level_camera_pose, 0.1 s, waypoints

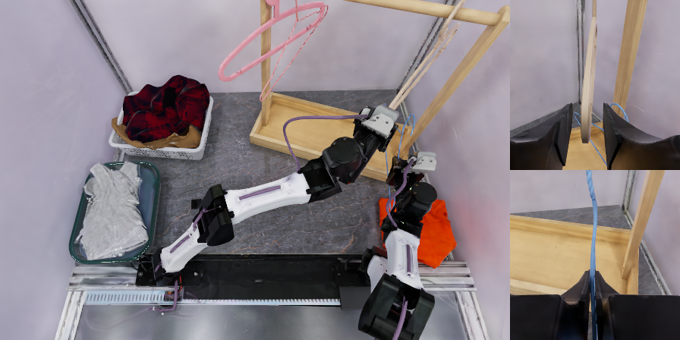R 397 773 459, 14 0 99, 99 0 -14, 4. L 293 561 460, 59 -29 75, 78 -2 -62, 30. Camera 967, -3 87 49, 100 4 0
R599693365514500599599500486004 L573640365559471575578498438030

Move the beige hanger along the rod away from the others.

R599693365515500599599500485000 L574641365557469576580498440032
